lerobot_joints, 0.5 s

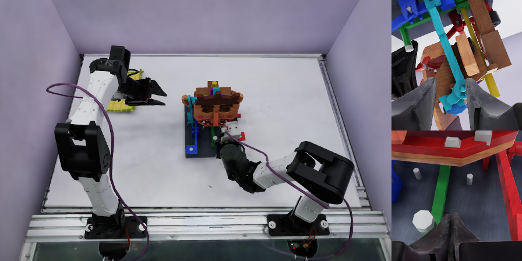R joints 56 96 28 49 45 15, 299 -55 67, 95 17 -25, 18 -98 -1, 0. L joints -6 104 96 -64 29 -87, 387 155 194, 21 -51 -84, 94 -13 31, 29. Camera -164 54 954, 49 -2 -87, -2 -100 1
{"right_j1.pos": 56.4, "right_j2.pos": 96.4, "right_j3.pos": 27.6, "right_j4.pos": 49.2, "right_j5.pos": 44.6, "right_j6.pos": 14.6, "right_grip.pos": 0, "left_j1.pos": -5.5, "left_j2.pos": 104.2, "left_j3.pos": 96.2, "left_j4.pos": -64.3, "left_j5.pos": 29.1, "left_j6.pos": -87.1, "left_grip.pos": 35}

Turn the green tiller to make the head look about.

{"right_j1.pos": 57.3, "right_j2.pos": 97.4, "right_j3.pos": 28.7, "right_j4.pos": 49.6, "right_j5.pos": 42.5, "right_j6.pos": 13.0, "right_grip.pos": 0, "left_j1.pos": -5.5, "left_j2.pos": 104.2, "left_j3.pos": 96.2, "left_j4.pos": -64.3, "left_j5.pos": 29.1, "left_j6.pos": -87.1, "left_grip.pos": 35}
